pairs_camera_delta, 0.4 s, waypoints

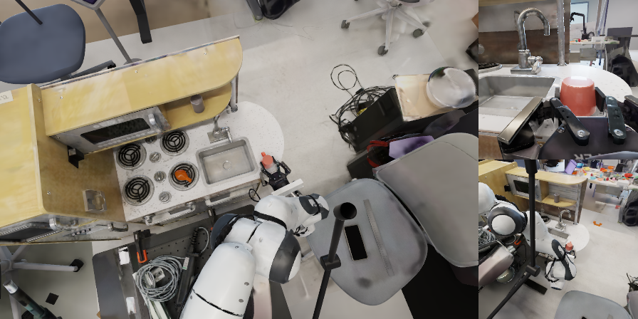R 122 6 1093, -45 -85 26, 89 -43 15, 55. Camera 1070, 0 -29 -96

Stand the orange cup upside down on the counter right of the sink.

position x=-3 y=+1 z=+1 rotation rx=+0.3 ry=+0.6 rz=-0.7 grip=-13
